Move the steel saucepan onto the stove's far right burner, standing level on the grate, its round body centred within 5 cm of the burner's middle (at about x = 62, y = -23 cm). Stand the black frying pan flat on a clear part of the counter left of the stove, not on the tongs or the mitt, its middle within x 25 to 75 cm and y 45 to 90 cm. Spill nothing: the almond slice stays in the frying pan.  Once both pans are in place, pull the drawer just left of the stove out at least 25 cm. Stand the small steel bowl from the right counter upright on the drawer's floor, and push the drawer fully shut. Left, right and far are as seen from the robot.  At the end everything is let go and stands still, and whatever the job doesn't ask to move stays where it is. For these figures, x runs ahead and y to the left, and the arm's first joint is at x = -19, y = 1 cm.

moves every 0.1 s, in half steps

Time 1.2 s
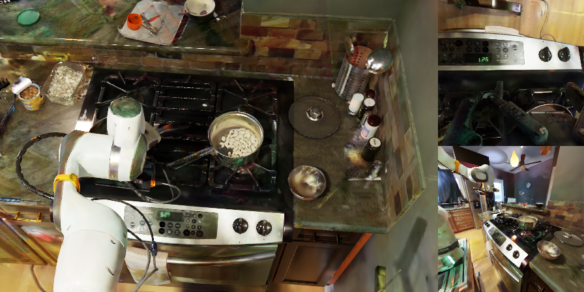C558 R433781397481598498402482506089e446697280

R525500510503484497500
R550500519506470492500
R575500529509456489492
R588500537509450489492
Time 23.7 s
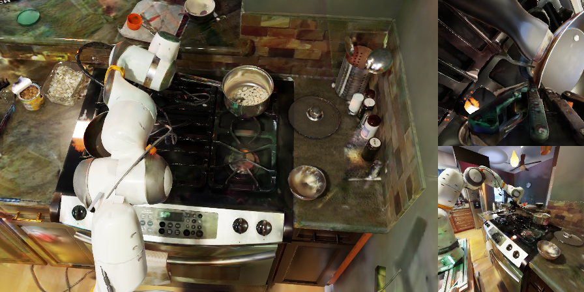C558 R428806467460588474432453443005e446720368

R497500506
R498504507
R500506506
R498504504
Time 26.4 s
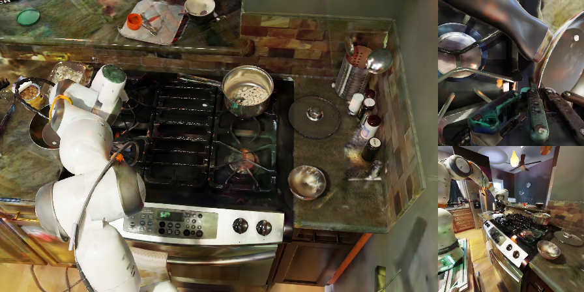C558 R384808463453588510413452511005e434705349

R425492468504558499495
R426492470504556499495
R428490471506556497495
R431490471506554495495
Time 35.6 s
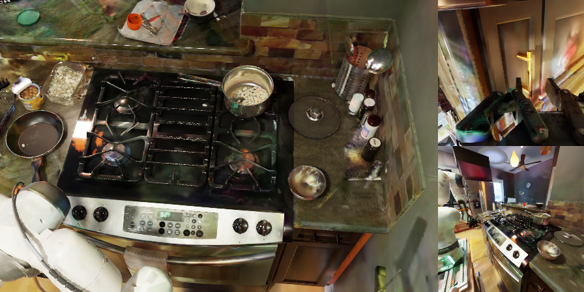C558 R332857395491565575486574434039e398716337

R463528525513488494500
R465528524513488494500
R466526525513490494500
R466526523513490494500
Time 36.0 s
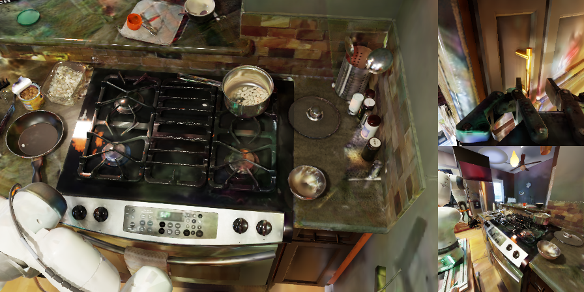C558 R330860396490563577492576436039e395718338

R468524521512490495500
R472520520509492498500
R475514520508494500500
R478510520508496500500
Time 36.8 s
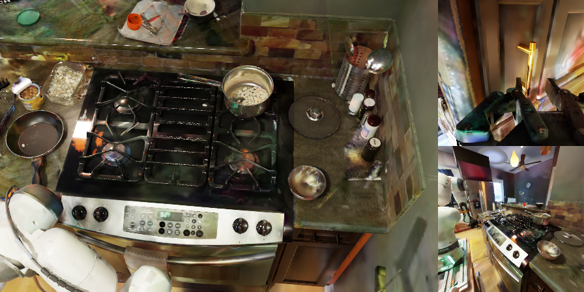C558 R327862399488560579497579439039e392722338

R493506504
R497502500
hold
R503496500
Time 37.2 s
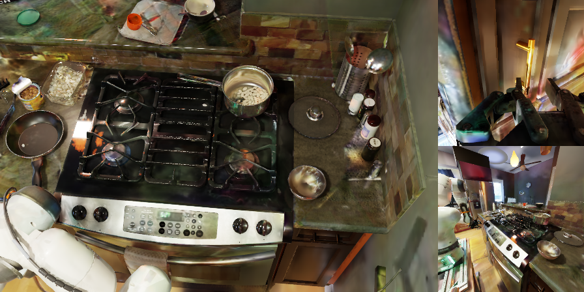C558 R326863399488560579496580440039e391723338

R503496500
R503496500
R503496497
R503496497
R503496497
R503496497
R503496497
R501508513
R500518527
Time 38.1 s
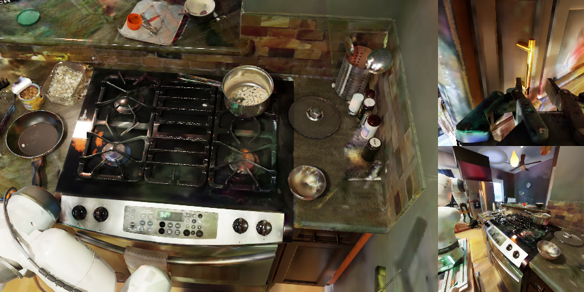C558 R326863400488559580495580440039e391723338

R500530541
R496540549
R493552552
R492558551
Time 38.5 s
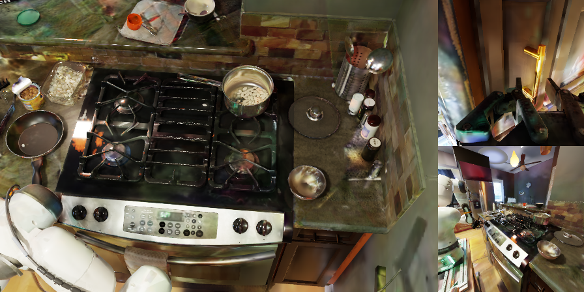C558 R327865406488557581495581442039e390726341

R490550536494500500461
R489540521493500501461
R488530508493500501464
R489524502493498501473
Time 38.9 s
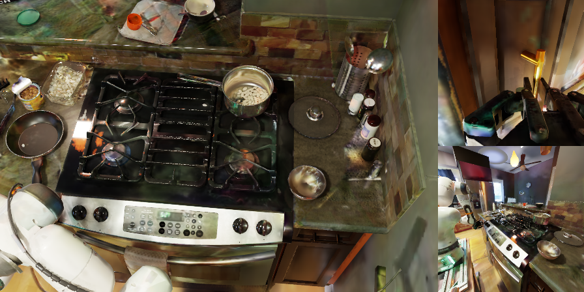C558 R327869409489559580495580441014e389729343

R490516507496500501482
R491508511496500501490
R490508509496500501490
R490508509496500501490
R490508509
R490508509
R490508509
R490508509
R487508480493498501490
R487508450489498502490
R485508427487498504490
R482510397483496505490
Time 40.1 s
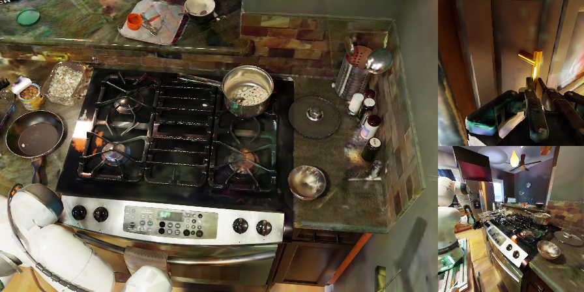C558 R326869406488560579496580440010e389728342

R480510375478496506490
R481510369478498506490
R479510365478498506490
R479510365478498506490
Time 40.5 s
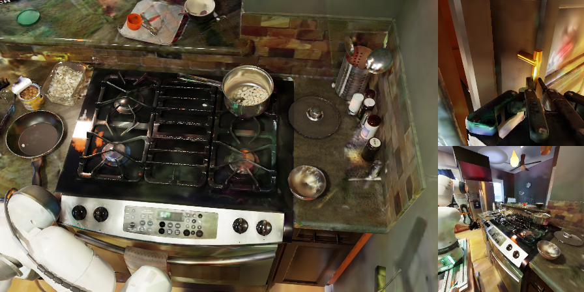C558 R325869393486564576495576435010e390725339

R480510372478496506490
R480510372478496506490
R479510370478498506490
R480510375478498506490
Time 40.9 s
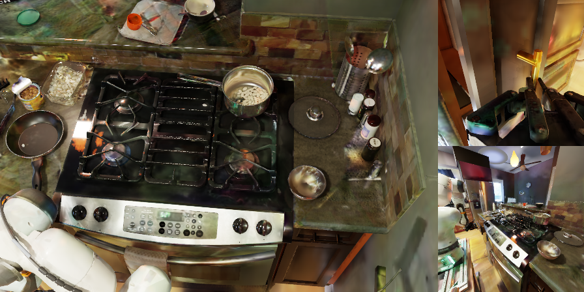C558 R324870380484567572495573431010e390723336

R480512372478498506490
R481512369476498506490
R480512372476498506490
R480512372476498506490
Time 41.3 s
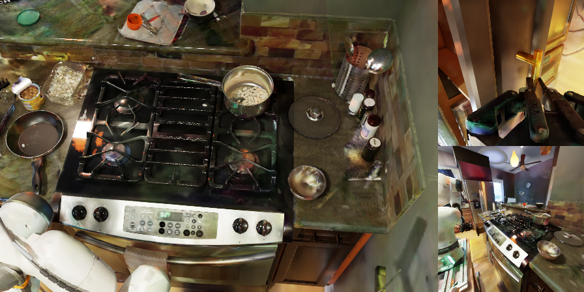C558 R323870367482571568494569427010e390721333

R482512379477498505490
R481512387477498505490
R482512400480498505490
R485512421481498503490
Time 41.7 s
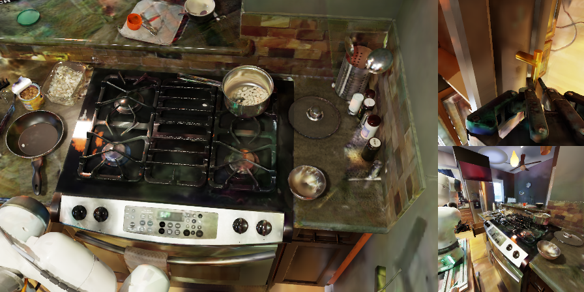C558 R322870355480574565494565424010e390720330

R485512430481498503514
R486512437481500503510
R486512437483500502510
R488510446486500502500
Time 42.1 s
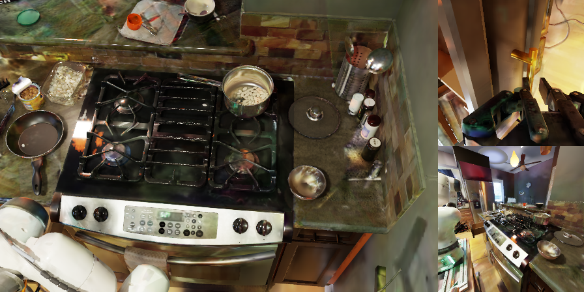C558 R321870349478576562494562422021e390720329

R490508444487500501500
R490510444487500501500
R491510443487500501500
R491510446487500501500
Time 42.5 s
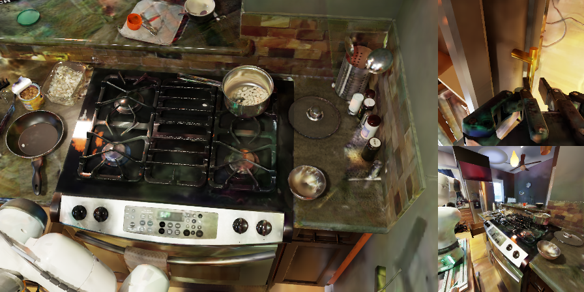C558 R321870346478576561493561421021e390720329

R492510453487500501500
R493510460489500499500
R495510464489500499500
R494510467489500499500
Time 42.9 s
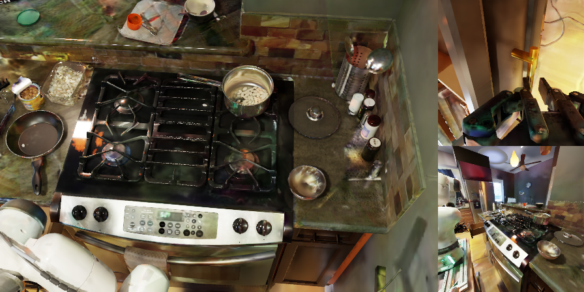C558 R321870345477577560493560421021e390719328

R494510467489500499500
R496510469489500499500
R496510474492500500500
R496508484
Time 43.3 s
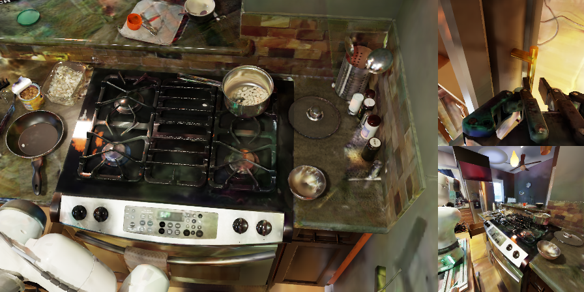C558 R320870341477578558493558419021e390719328

R499508493
R499508499
R500508500
R500508500
R500508500
R500508500
R500508500
R500508500
R500508500
R500508500
R500508500
R505486485487496506508
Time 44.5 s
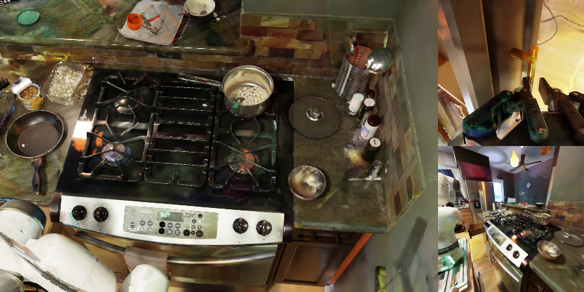C558 R320870340477579556493557418022e390719328

R510466466472492514508
R525446456468488524506
R540426458473486530500
R567402469480490529500
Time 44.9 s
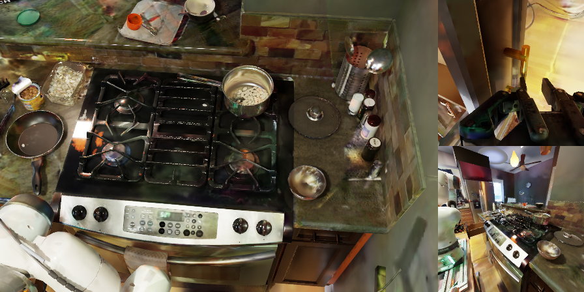C558 R321867331466585540493540408029e396713328

R587382483483496526500
R595368524491506508500
R595360562498514491500
R570390568505512490506
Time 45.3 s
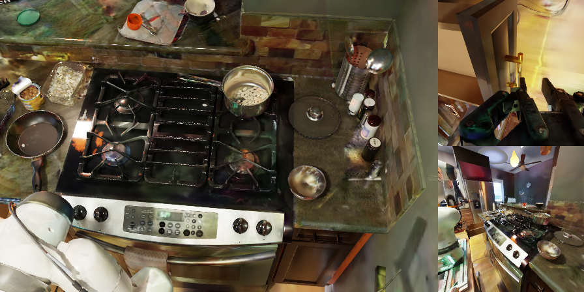C558 R332853328465588531489529405030e411702323

R568394584507512480506
R575400594506516471500
R584396610502520460500e627456414
R572412597504514469500e607466427
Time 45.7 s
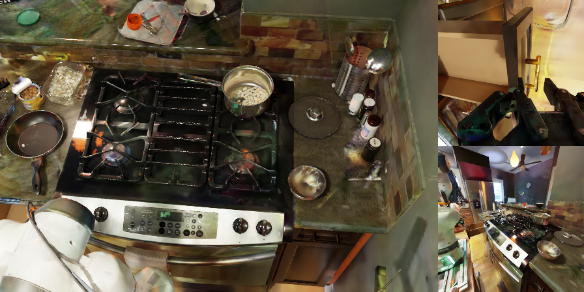C558 R337842335476592531484528405035e424696316

R583404609503514465500e611470423
R592404625502516463504
R580426597503510470500
R578428594500510473500
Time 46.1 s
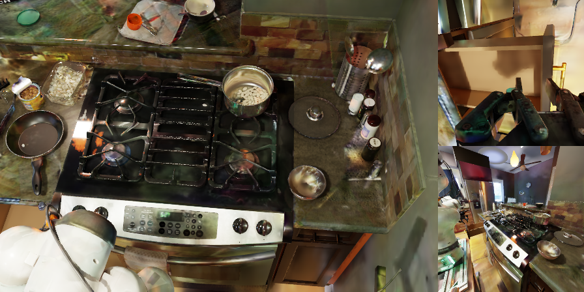C558 R344830350491595531480528406040e435693309

R573442585497510476500
R569448591495510477500
R561450593494510481500
R555454596492510483500
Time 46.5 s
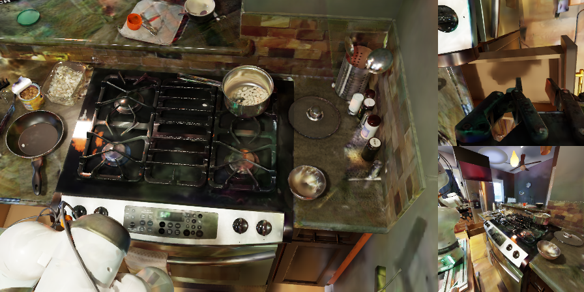C558 R351824362499596528475527407040e440692307

R551458597491510484500
R549462599491508487500
R548464600489508488500
R548470600488508490500
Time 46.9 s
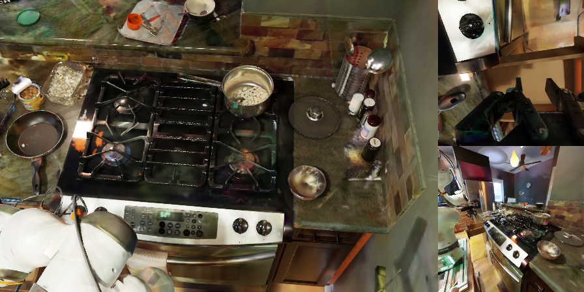C558 R355819373502597524471524407040e441692309

R545474600486508491500
R545478600486508491500
R546480598485508492500
R548482597485508492500
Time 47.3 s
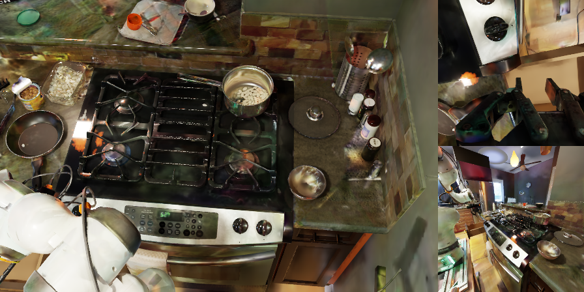C558 R359814388502598519465518408040e441693312

R552484596485508492500
R558484593483508491500
R561486591483508491500
R567486588485506492500
